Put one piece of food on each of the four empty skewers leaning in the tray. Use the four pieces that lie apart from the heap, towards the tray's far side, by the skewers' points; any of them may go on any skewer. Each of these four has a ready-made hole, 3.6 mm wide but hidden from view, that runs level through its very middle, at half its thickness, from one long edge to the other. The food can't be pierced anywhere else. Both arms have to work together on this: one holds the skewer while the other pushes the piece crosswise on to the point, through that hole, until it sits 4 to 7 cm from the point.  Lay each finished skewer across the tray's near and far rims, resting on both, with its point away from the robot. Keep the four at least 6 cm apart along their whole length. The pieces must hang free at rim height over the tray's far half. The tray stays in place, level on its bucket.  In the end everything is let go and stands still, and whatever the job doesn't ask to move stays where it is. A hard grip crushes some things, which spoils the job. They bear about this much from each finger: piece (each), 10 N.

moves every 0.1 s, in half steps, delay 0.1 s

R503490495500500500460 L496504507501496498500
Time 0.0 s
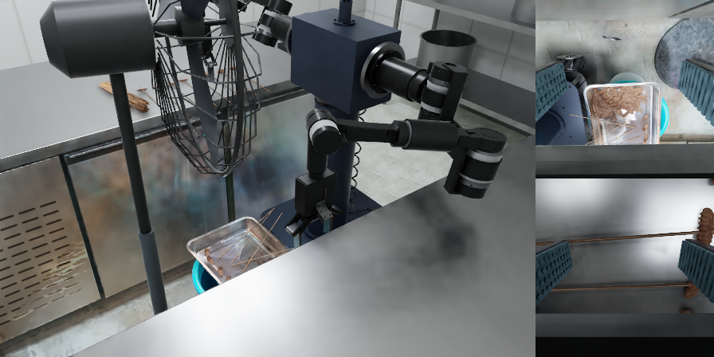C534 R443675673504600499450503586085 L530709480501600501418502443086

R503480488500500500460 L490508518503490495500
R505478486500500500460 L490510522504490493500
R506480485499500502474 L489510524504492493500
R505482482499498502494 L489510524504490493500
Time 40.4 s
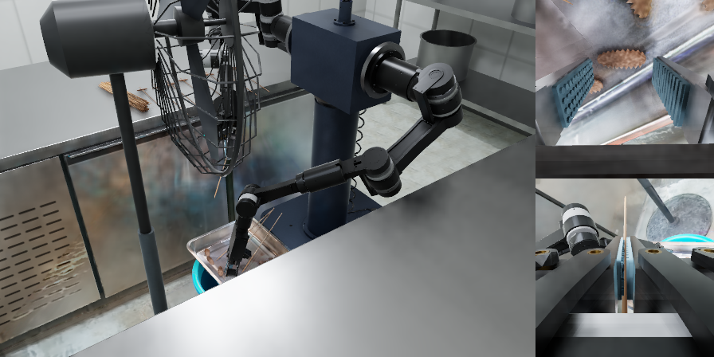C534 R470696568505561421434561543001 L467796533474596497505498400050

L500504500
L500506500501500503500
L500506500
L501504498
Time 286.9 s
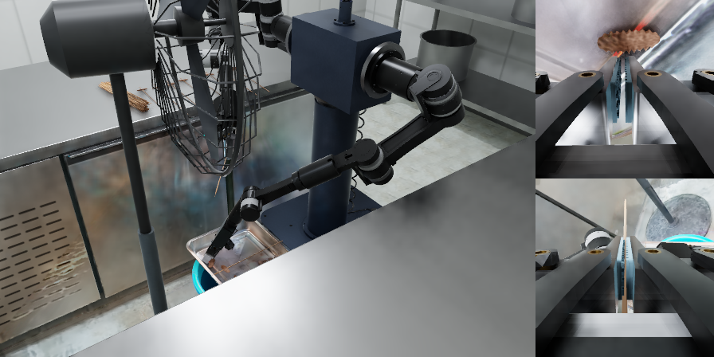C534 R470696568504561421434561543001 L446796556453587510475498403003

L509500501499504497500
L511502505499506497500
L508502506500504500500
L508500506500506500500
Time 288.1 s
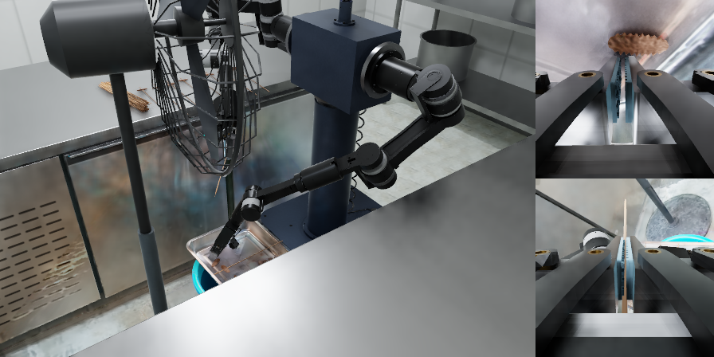C534 R470696568504561421434561543001 L451796559456589514464497407003

L504500501501504498500
hold
L502500501498502499500
L503500502498504499500
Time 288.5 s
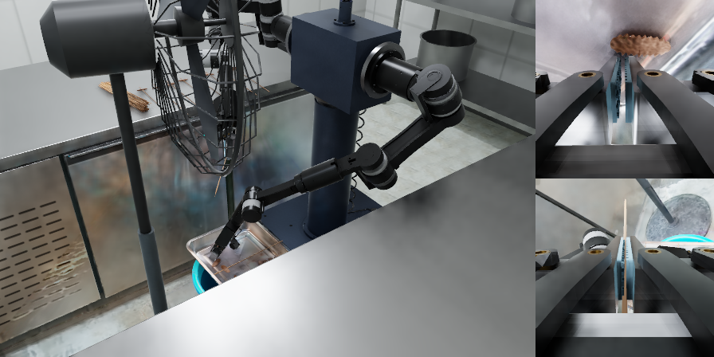C534 R470696568504561421434561543001 L452797559458589516462498408003

L505500503
L505502503500504500500
L503502502
L503500502500504500500
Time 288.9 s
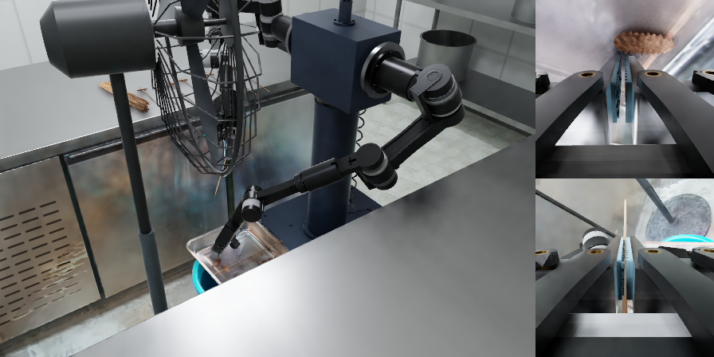C534 R470696568504561421434561543001 L452796560458589516459497409003

L505500503
L503500502501502498500
hold
hold
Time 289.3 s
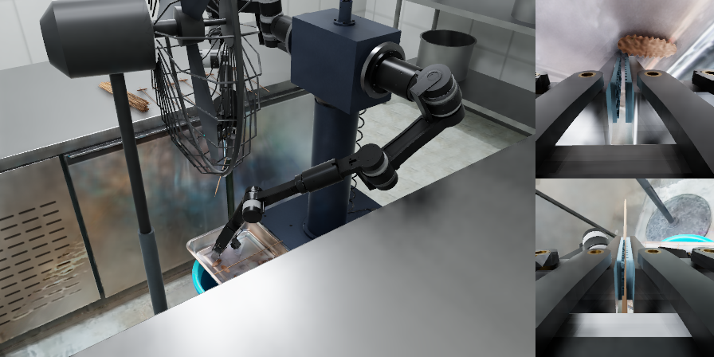C534 R470696568504561421434561543001 L453797560459590517457498410003

hold
hold
L497492501498500499540
L493482500498500499540
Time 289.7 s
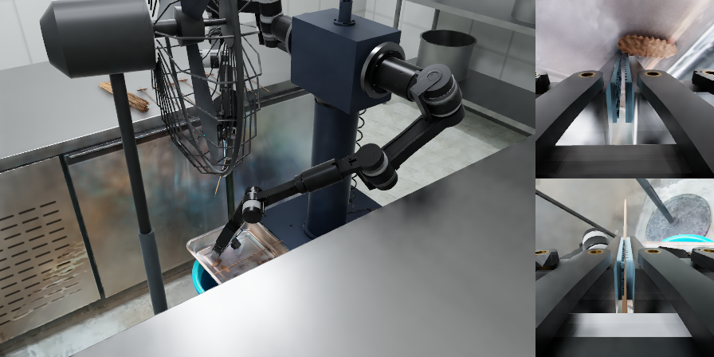C534 R470696568504561421434561543001 L453797560459590517457498410008

L496486492498500499540
L500492490500498500522
L500494490500498500510
L500496490
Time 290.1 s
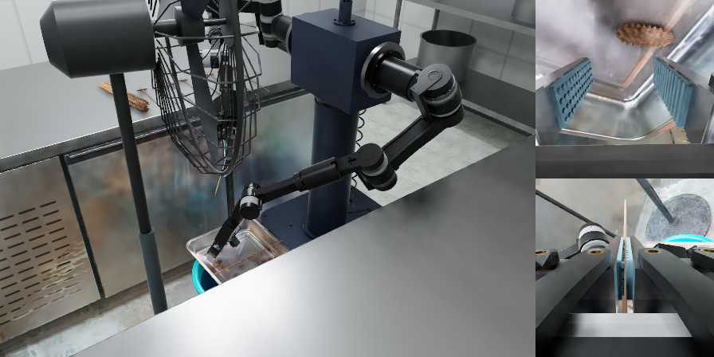C534 R470696568504561421434561543001 L453794559460590516457498410053

L500496493499498497500
L500498493
L500498493
L502498494
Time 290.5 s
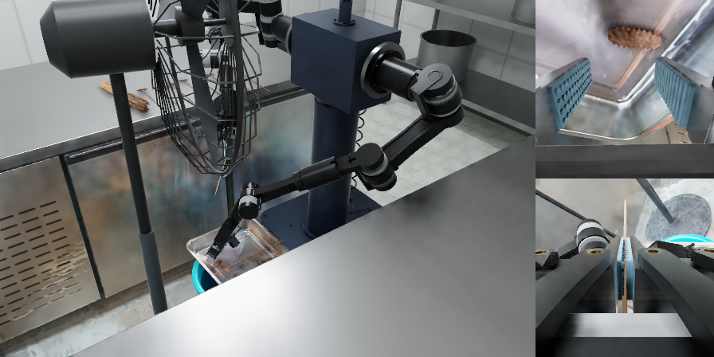C534 R470696568504561421434561543001 L453793557461591516458498409054

L502500494498498499500
L501500496
L500498493
L501498496
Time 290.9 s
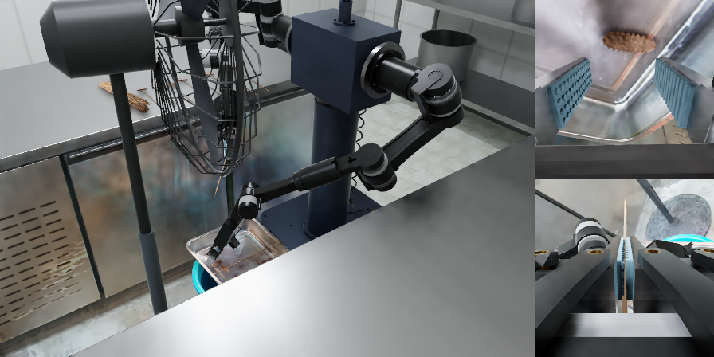C534 R470696568504561421434561543001 L453793556461591515459497409054

hold
L499502497
L499504497
L500504500
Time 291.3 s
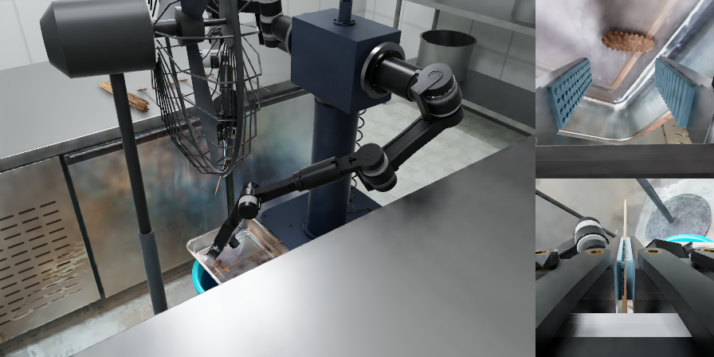C534 R470696568504561421434561543001 L453793555461591515459497409054

L500504500
L500504500
L500504500
L500504500
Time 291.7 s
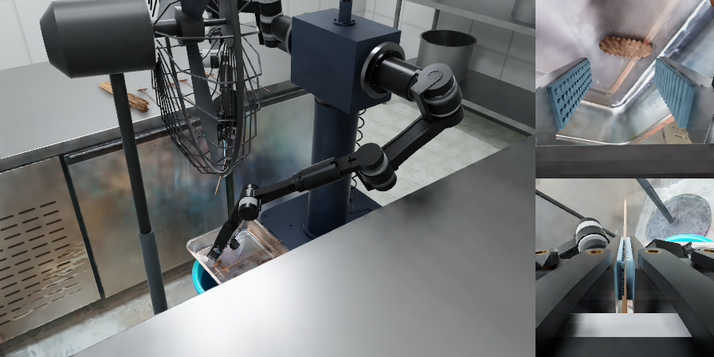C534 R470696568504561421434561543001 L453794555461591514459497409054

L500506500
hold
hold
hold
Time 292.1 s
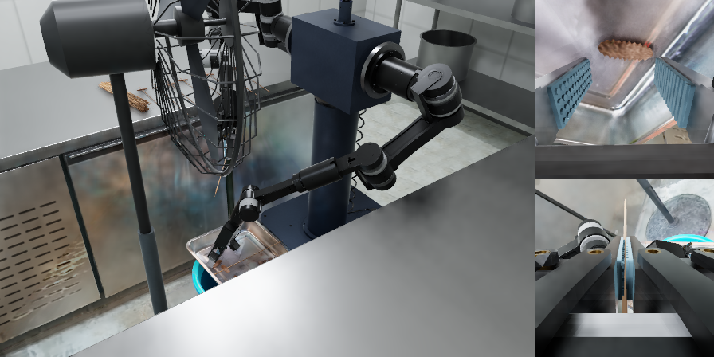C534 R470696568504561421434561543001 L453795555461591514459497409054

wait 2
L498506499
L498512499
L499514497
L500512500
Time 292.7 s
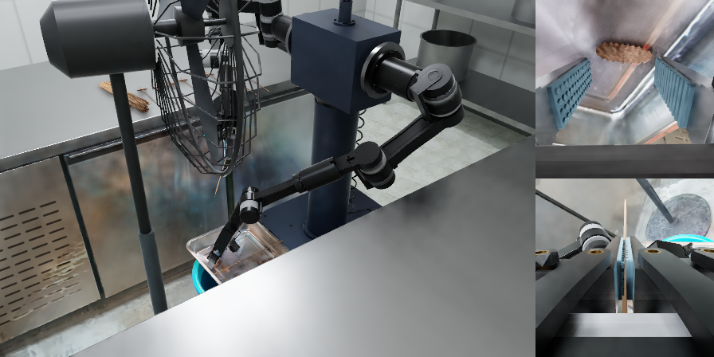C534 R470696568504561421434561543001 L453797555461591514459497409054

L502506501
hold
L502502504
L507500512499502497500
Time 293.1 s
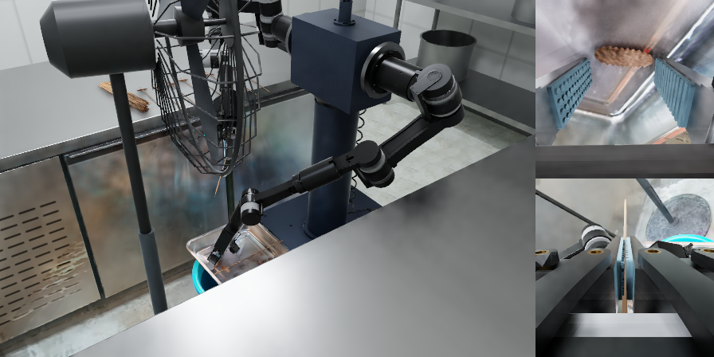C534 R470696568504561421434561543001 L453798555461591514459497409054

L507500507
L507502507501504498500
L507502507500506500500
L507500507498506499500
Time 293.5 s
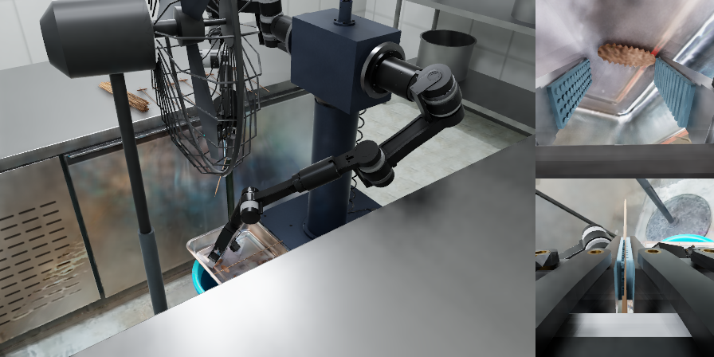C534 R470696568504561421434561543001 L454798557462591516456497410054

L507500504498506499500
L507500504498506499500
L505500503501504498500
L505502503501504498500
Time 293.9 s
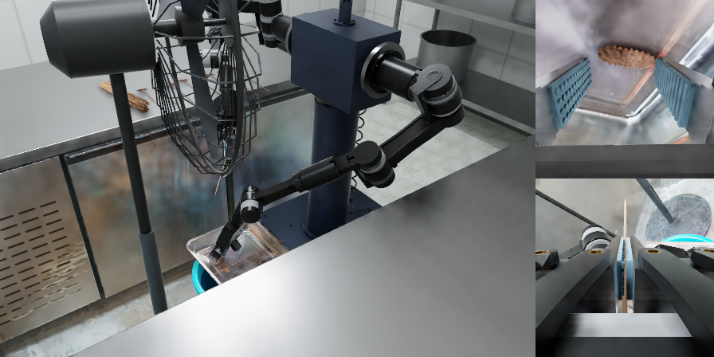C534 R470696568504561421434561543001 L455798558464592517453497412054

L505500503
L503500502500502500500
L503500502500504500500
L503500502
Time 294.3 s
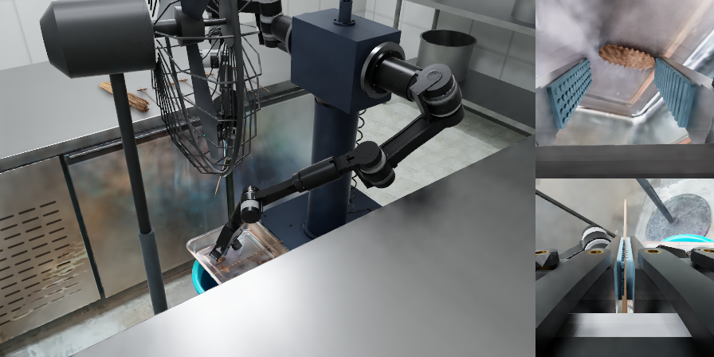C534 R470696568504561421434561543001 L456798559465592518450497413054

L505500503500504500500
L503500502
L503502502500502500500
L503502502
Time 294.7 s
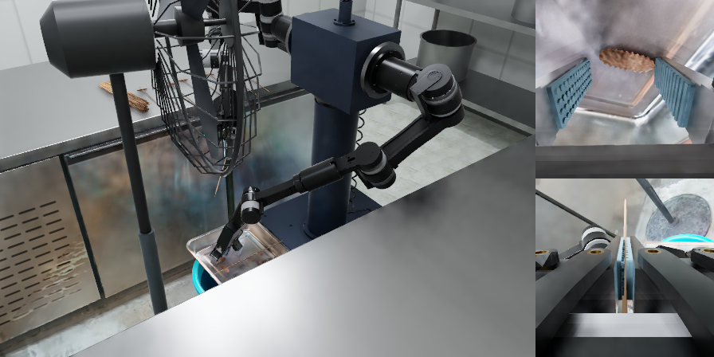C534 R470696568504561421434561543001 L457798559465592518448497414054

hold
hold
L498496496
L496494492
L499496494
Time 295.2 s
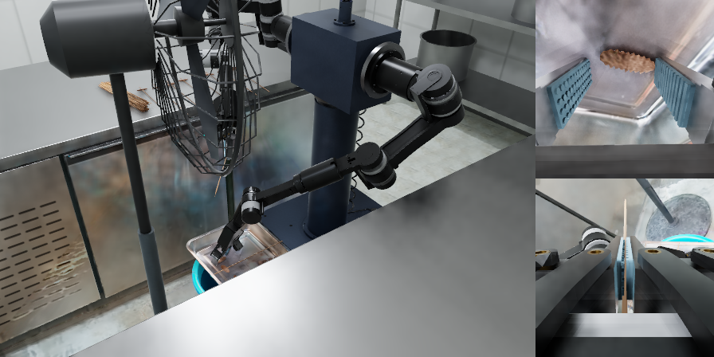C534 R470696568504561421434561543001 L457798560465592519448497415054

hold
hold
hold
hold
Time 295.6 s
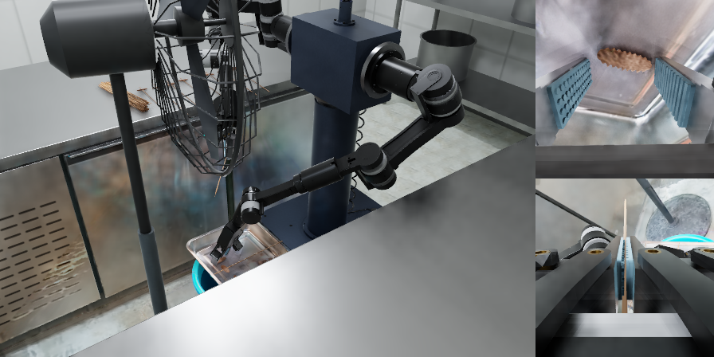C534 R470696568504561421434561543001 L457797559465592519448497415054

L491498503501498503500
L484498506504496505500
L484500509504496505500
L487500513502494504500
L485500514
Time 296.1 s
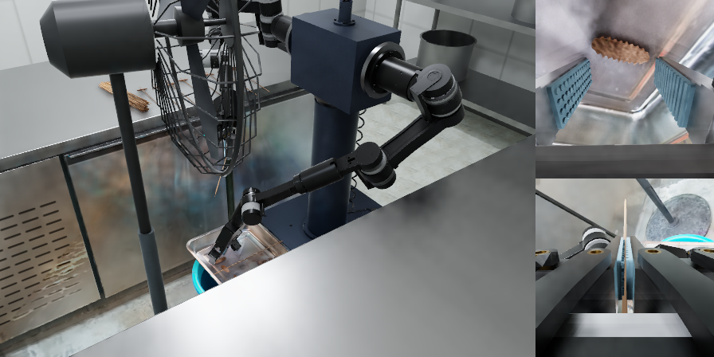C534 R470696568504561421434561543001 L454797560462591519450498413054

L485500514501496503500
L494500513
L503502514500502500500
L508504513499504497500
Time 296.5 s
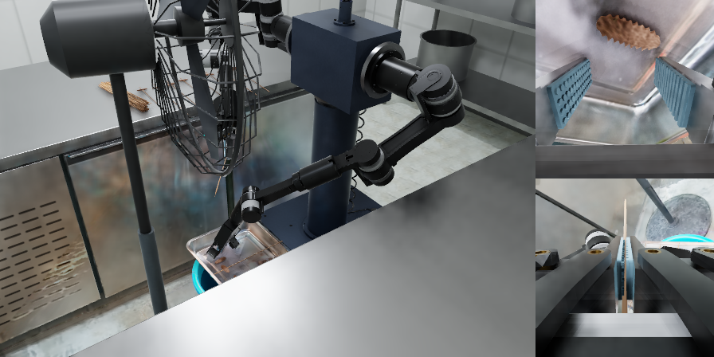C534 R470696568504561421434561543001 L452797563460590519453497412054

L514502512498506496500
L509500508
hold
L505500496
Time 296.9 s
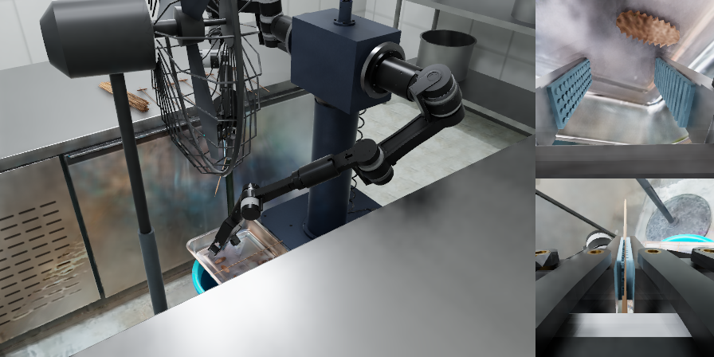C534 R470696568504561421434561543001 L454797566462591519450497414054

L508502491498502499500
L510502490
L510500492499502497500
L511500491498504496500
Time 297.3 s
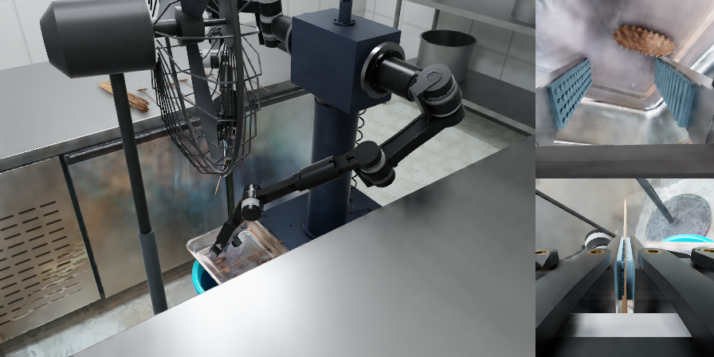C534 R470696568504561421434561543001 L456798564463591519449497414054

L510500492
L505502496
hold
L499490502
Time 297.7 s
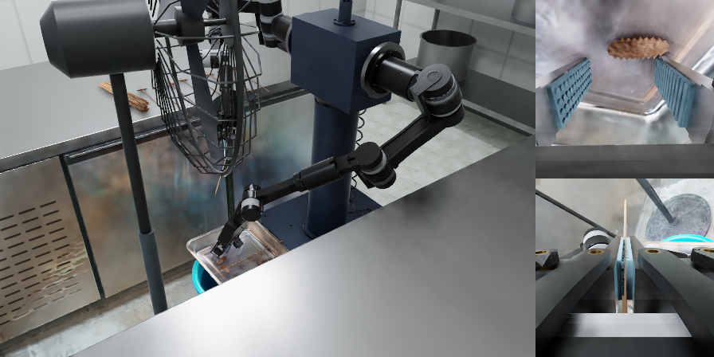C534 R470696568504561421434561543001 L457798563465592519448497415054

L497480501
L498480496498504499500
L501482491
L503486485498506499500
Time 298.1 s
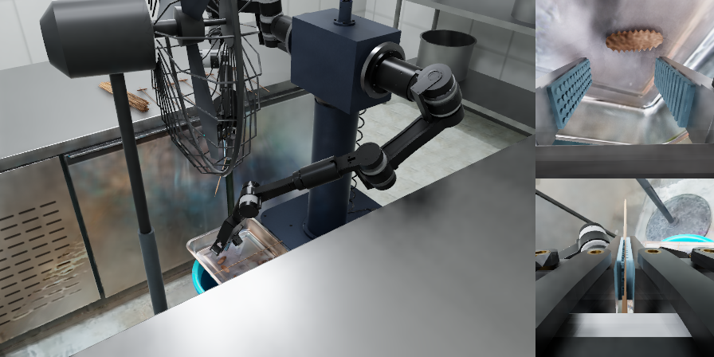C534 R470696568504561421434561543001 L457794562465592519447497415054

L505488482498508499500
L505494486
L502498489501502498500
L501498496
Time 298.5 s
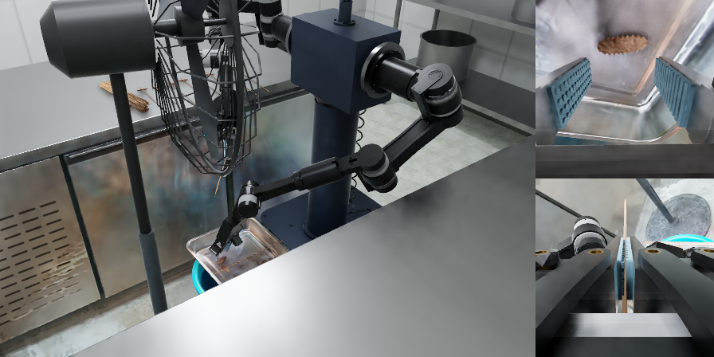C534 R470696568504561421434561543001 L458792560467592519443497418054

L501498496500502500500
L501500496
L501500496
L501502498
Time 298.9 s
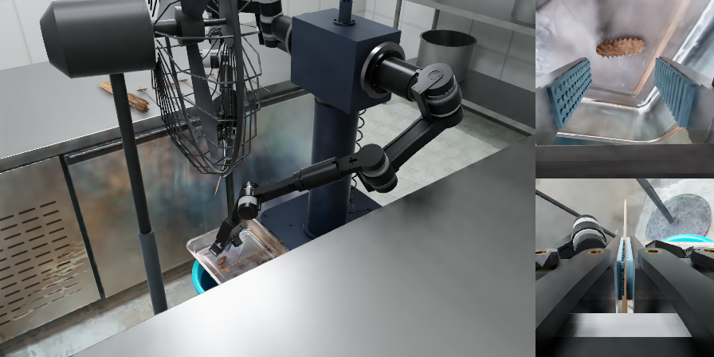C534 R470696568504561421434561543001 L458792559467592520442497418054

L501504498500502500500
L500504500
L500504500
L500504500
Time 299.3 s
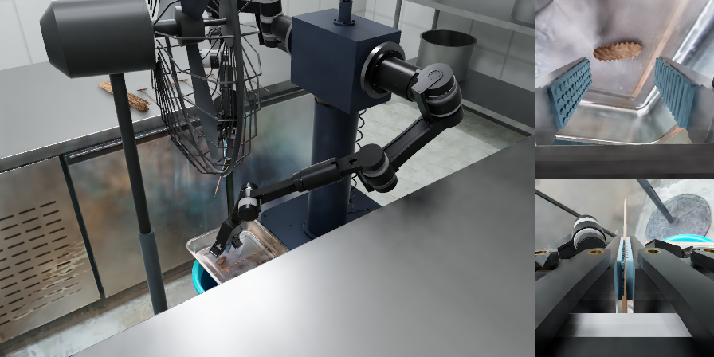C534 R470696568504561421434561543001 L458793558468593520442497419054

L500506500
L500506500
hold
hold
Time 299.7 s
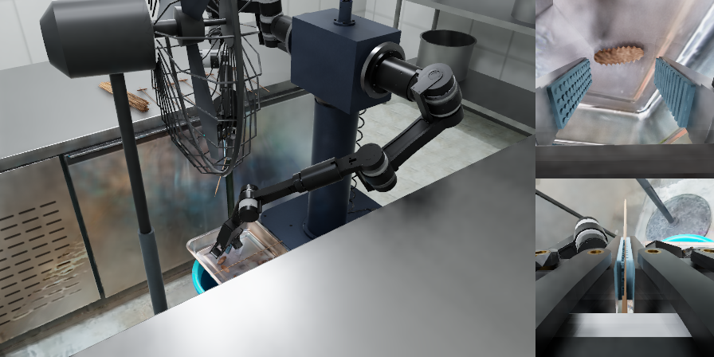C534 R470696568504561421434561543001 L459794558468593520442497419054

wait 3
L501502503500496500500
L501504503500492500500
L501506503500490500500
L501506503498492499500
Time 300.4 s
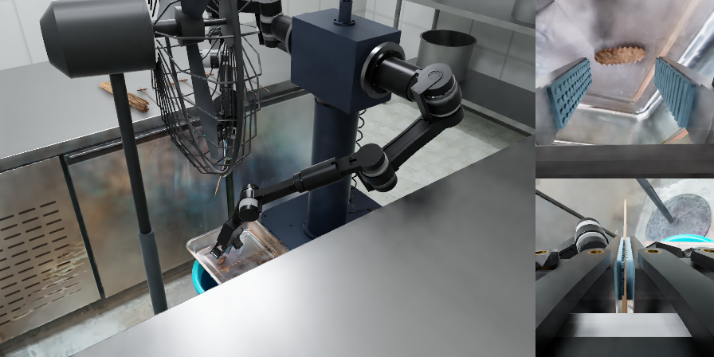C534 R470696568504561421434561543001 L458795558467593519445498416054

L501504503498494499500
L501504503
L499504502
L499504502
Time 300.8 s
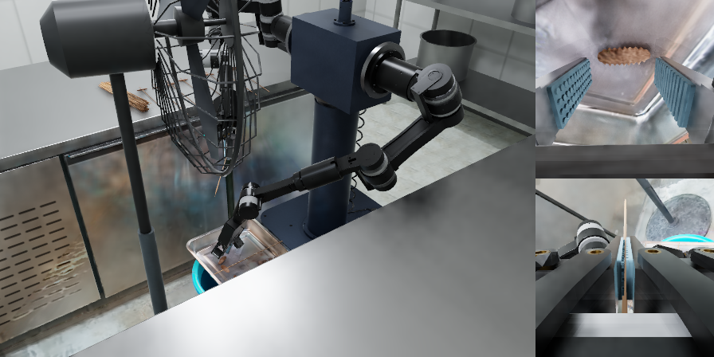C534 R470696568504561421434561543001 L459795559467593517448497414054

L500504500502498501500
L500504500
L500506500
L500504500
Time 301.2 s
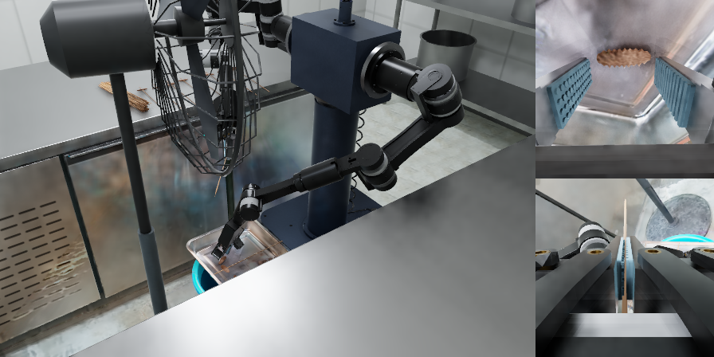C534 R470696568504561421434561543001 L458796559466593517449498414054

L500504500
L500504500498498499500
L502504501
hold
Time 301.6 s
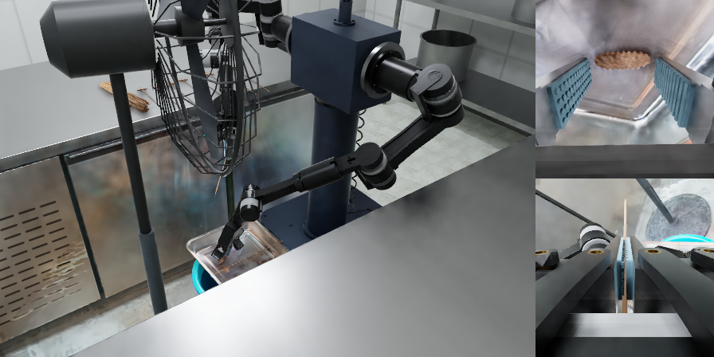C534 R470696568504561421434561543001 L458797559467593517450497414054

hold
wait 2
L500502500
L498502499
hold
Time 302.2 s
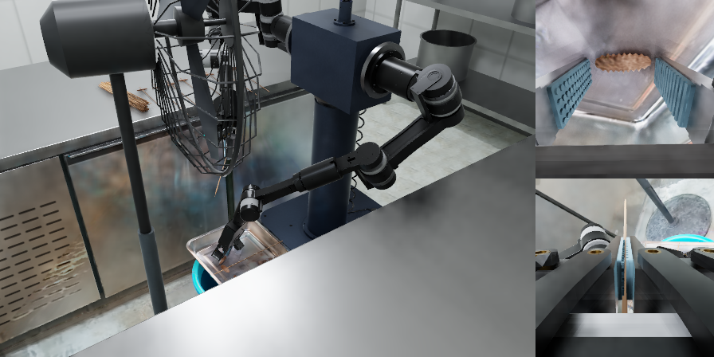C534 R470696568504561421434561543001 L458798559467593516450497413054

hold
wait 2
L500502500500500500492
L500502500500500500492
L500500500500500500493
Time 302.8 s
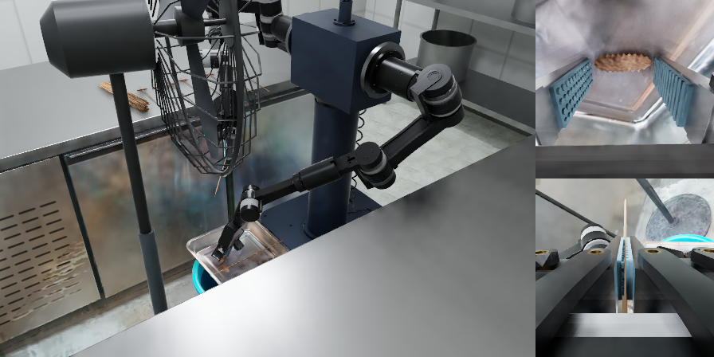C534 R470696568504561421434561543001 L458798559467593516450497413049

hold
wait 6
L498490499
L498480499
L499476497
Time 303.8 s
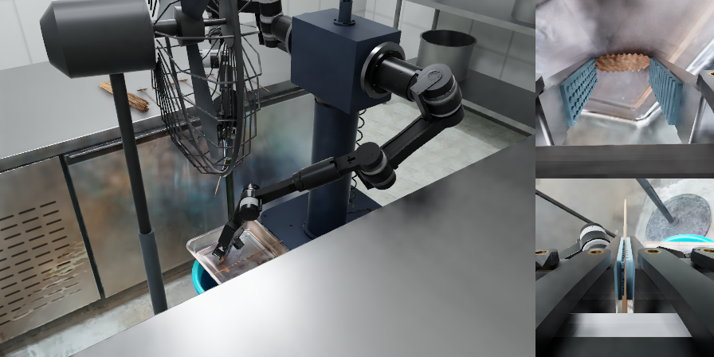C534 R470696568504561421434561543001 L458796559467593517450497413045

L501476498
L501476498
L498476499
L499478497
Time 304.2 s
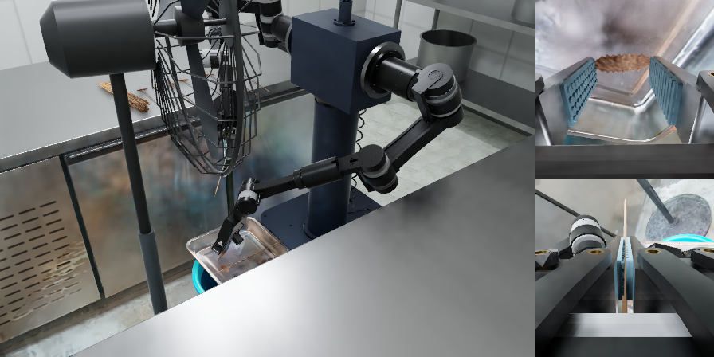C534 R470696568504561421434561543001 L458791559466593517450497413045

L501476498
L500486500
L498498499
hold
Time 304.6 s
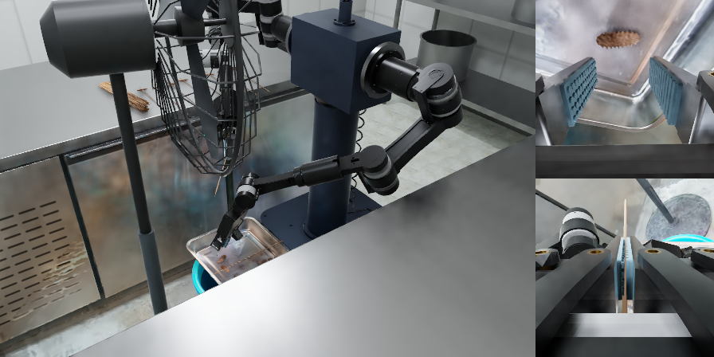C534 R470696568504561421434561543001 L458787559466593516450497413045

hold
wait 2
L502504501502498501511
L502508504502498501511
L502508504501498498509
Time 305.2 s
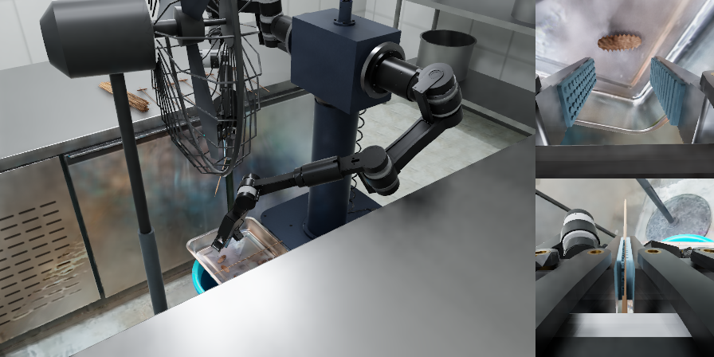C534 R470696568504561421434561543001 L458788559466593517450498413047

L501506503
L499506502500498500500
L501506503
L501506503
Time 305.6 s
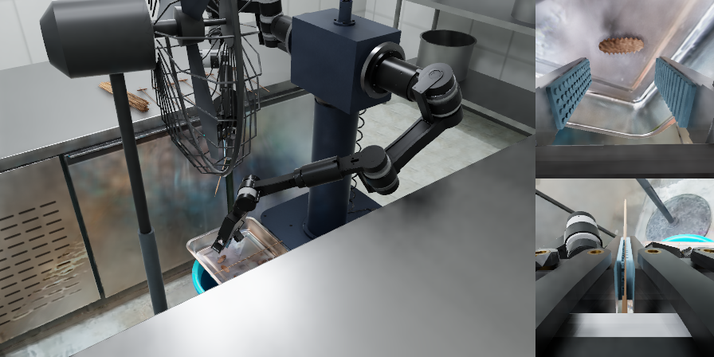C534 R470696568504561421434561543001 L459789560467593516452498412054

L500504500500498500500
L500504500
L500506500
L499504502
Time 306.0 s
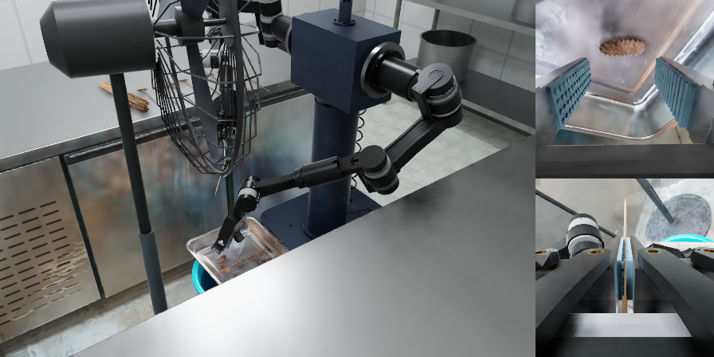C534 R470696568504561421434561543001 L459790560466593516453498412054

L499504502
L500504500
L500504500
L500504500501498498500
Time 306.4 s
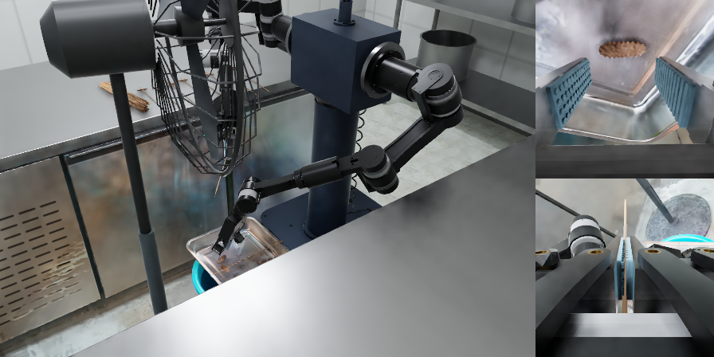C534 R470696568504561421434561543001 L459791560466593516453498412054

L500504500
L499504502
L499504502
hold
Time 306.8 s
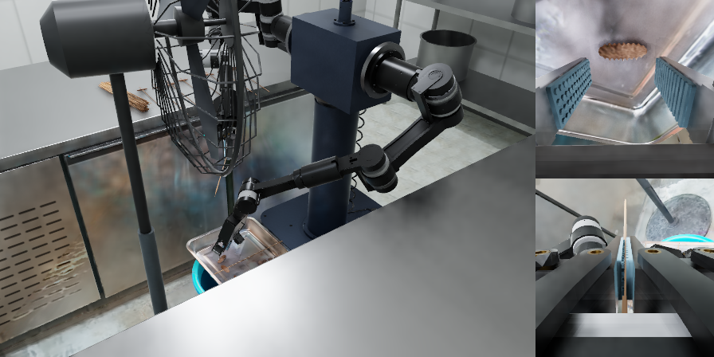C534 R470696568504561421434561543001 L459792560467593516453499411054

hold
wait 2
L500504500
L500508500
L500510500
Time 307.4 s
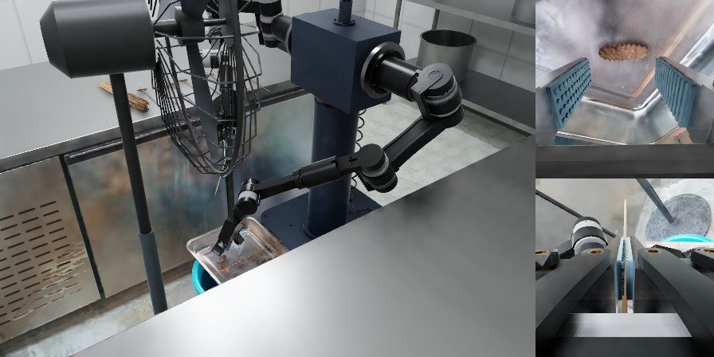C534 R470696568504561421434561543001 L459793560467593516453499412054

L499508502
L499506502
L500506500
L500504500
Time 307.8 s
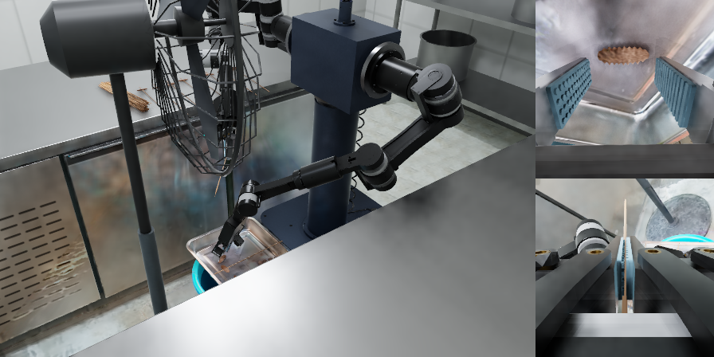C534 R470696568504561421434561543001 L458795560467593516453499412054

L500504500
L500506500
L500506500
L499504502
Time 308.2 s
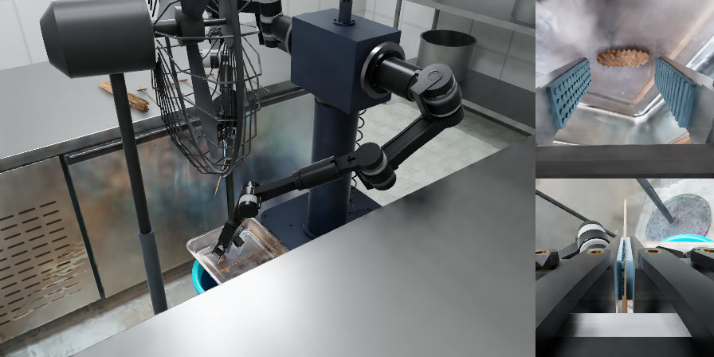C534 R470696568504561421434561543001 L458796560467593516453499412054

L499504502
L500504500
L500506500
L500506500
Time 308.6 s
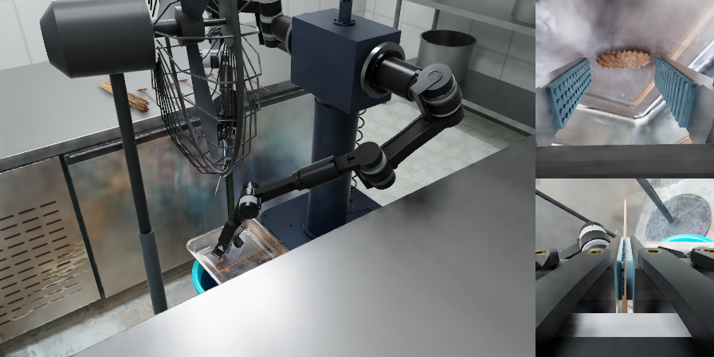C534 R470696568504561421434561543001 L458797560467593516453499412054

L500504500
L500504500
L500504500
hold
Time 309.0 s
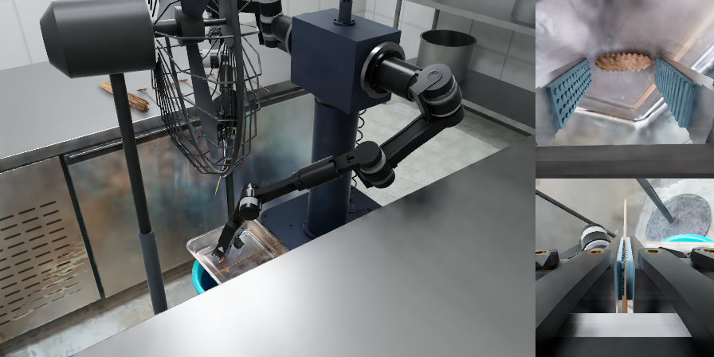C534 R470696568504561421434561543001 L458798560467593516453499412054

hold
hold
hold
L500500500500502500491
L500500500500502500491
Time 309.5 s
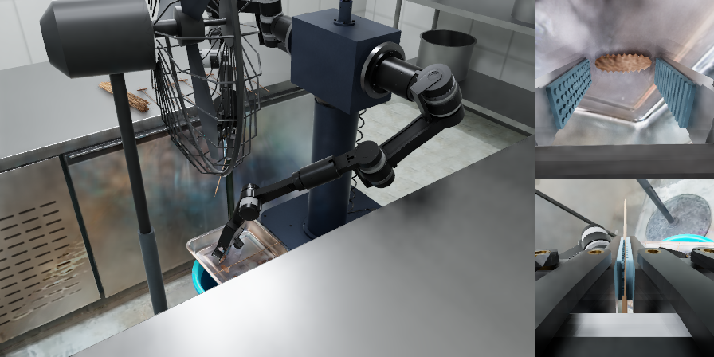C534 R470696568504561421434561543001 L458798560467593516453499412053

L499500502500500500493
hold
hold
hold
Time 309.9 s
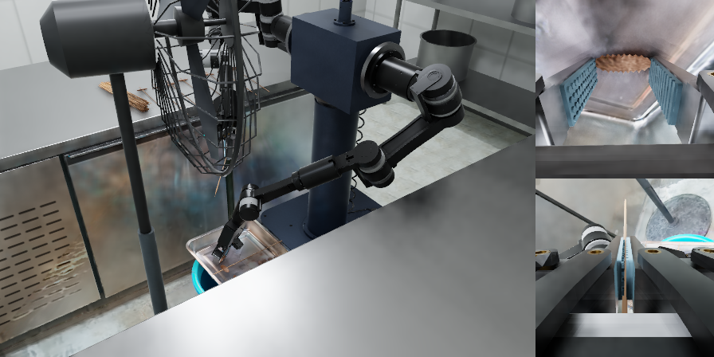C534 R470696568504561421434561543001 L458798560467593516453498412045

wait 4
L500492500
L500484500
L503480499
L501476498
L499474497
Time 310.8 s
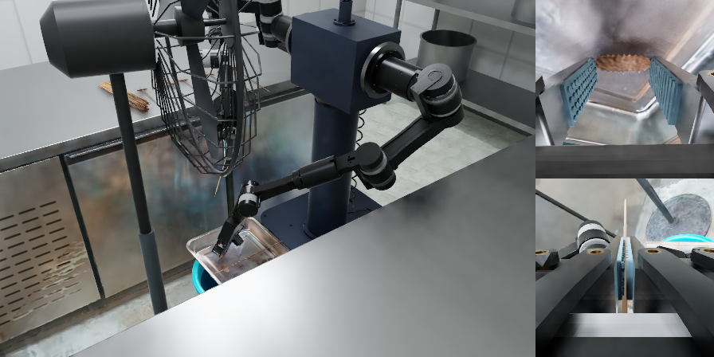C534 R470696568504561421434561543001 L458795561466593517453499412045

L499474497
L501474498
L499474497
L498486499
